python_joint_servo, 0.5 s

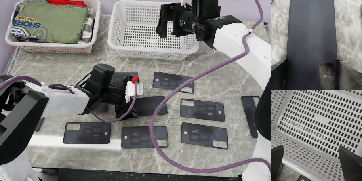R joints 17 117 96 -13 -11 7, 535 -106 170, 73 42 -53, 37 -91 -21, 86. L joints -31 111 50 16 46 36, 299 6 19, 5 -87 -49, -100 -6 0, 76. Camera 9 12 702, 46 0 -89, 1 -100 0
right.servo_j([0.295, 2.044, 1.683, -0.233, -0.187, 0.117])
right.gripper.move(0.086)
left.servo_j([-0.541, 1.934, 0.869, 0.282, 0.804, 0.621])
left.gripper.move(0.076)

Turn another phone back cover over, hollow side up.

right.servo_j([0.247, 1.912, 1.550, -0.229, -0.598, 0.370])
left.servo_j([-0.542, 1.775, 0.841, 0.352, 0.805, 0.661])
left.gripper.move(0.063)
